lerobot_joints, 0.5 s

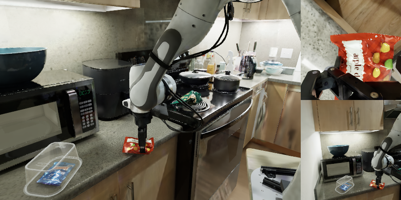R joints -8 31 -4 -123 5 153 -37, 546 -115 13, -3 0 -100, -38 92 1, 88. Camera 254 519 475, 36 -87 -34, -93 -38 0
{"j1.pos": -7.8, "j2.pos": 30.6, "j3.pos": -3.7, "j4.pos": -123.1, "j5.pos": 4.8, "j6.pos": 152.9, "j7.pos": -36.6, "grip.pos": 100}

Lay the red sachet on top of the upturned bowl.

{"j1.pos": -8.2, "j2.pos": 30.5, "j3.pos": -3.3, "j4.pos": -123.5, "j5.pos": 5.6, "j6.pos": 154.5, "j7.pos": -36.8, "grip.pos": 51}
